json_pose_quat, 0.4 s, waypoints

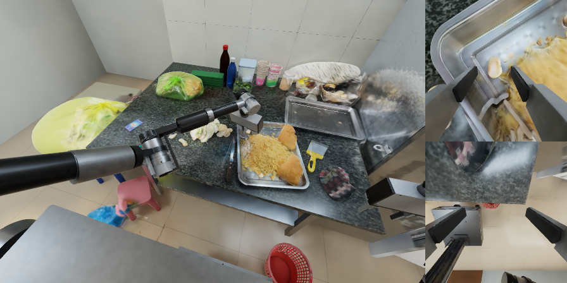R 464 -424 103, 3 -2 -100, 2 -100 2, 82. L 792 24 23, 35 -16 -92, -35 -94 3, 45. Base. Head 16 50. Camera 141 20 658, 63 19 -75, 28 -96 0
{"right": {"position": [0.464, -0.424, 0.103], "rotation": [0.008, 1.000, 0.011, 0.016], "gripper": 0.082}, "left": {"position": [0.792, 0.024, 0.023], "rotation": [0.049, 0.966, -0.170, 0.188], "gripper": 0.045}, "base": [0.000, 0.000, 0.000], "head": [0.279, 0.870]}

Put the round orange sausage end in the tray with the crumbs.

{"right": {"position": [0.463, -0.424, 0.104]}, "left": {"position": [0.818, 0.053, 0.078], "rotation": [0.047, 0.961, -0.157, 0.224], "gripper": 0.043}, "base": [0.000, 0.000, -0.001], "head": [0.277, 0.869]}
